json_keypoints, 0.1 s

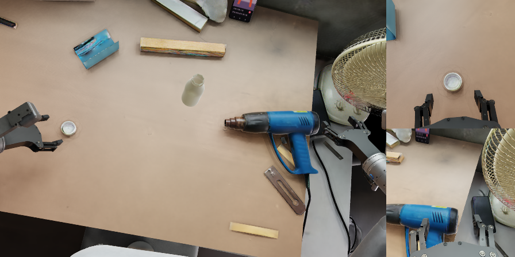R 469 -428 370, 76 31 -57, 38 -93 0, 72. L 326 298 253, 47 -53 -71, -75 -66 0, 69. Camera 154 29 1127, 28 -10 -95, 17 -97 15
{"right": {"points": [378.0, -465.5, 438.5, 451.4, -385.3, 369.9, 486.5, -470.8, 369.7]}, "left": {"points": [269.3, 362.2, 337.2, 292.2, 268.9, 252.5, 359.1, 328.0, 252.6]}}

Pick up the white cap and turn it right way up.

{"left": {"points": [277.4, 352.5, 324.9, 303.4, 262.0, 240.3, 363.6, 314.9, 240.3]}}
